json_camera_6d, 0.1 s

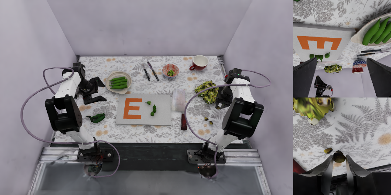R 426 49 952, 8 39 92, 92 31 -22, 22. L -259 -26 965, 28 39 88, -22 -86 46, 92. Camera 934, -2 -53 -85
{"right": {"position": [0.426, 0.049, 0.952], "rotation": [0.372, -0.864, 0.338, 0.925, 0.312, -0.219], "gripper": 0.022}, "left": {"position": [-0.259, -0.026, 0.965], "rotation": [-0.934, 0.321, 0.156, -0.220, -0.862, 0.456], "gripper": 0.092}}

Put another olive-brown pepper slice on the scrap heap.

{"right": {"position": [0.407, 0.020, 0.963], "rotation": [0.301, -0.881, 0.366, 0.952, 0.252, -0.176], "gripper": 0.016}, "left": {"position": [-0.259, -0.026, 0.964], "rotation": [-0.934, 0.321, 0.157, -0.220, -0.862, 0.456], "gripper": 0.093}}
